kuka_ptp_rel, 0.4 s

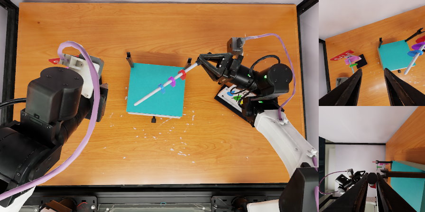R joints 2 115 64 50 -63 90, 474 -134 215, 41 91 0, -1 0 -100, 15. L joints -27 95 102 -61 -9 -6, 387 144 285, 58 -12 -81, -28 -96 -6, 46. Camera 298 -3 755, 8 -2 -100, 0 -100 2

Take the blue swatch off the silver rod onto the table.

R: GRIP(0.0)
L: PTP_REL {A1 -5.53, A2 14.47, A3 13.12, A4 -1.51, A5 8.56, A6 13.21}
L: GRIP(46.4)
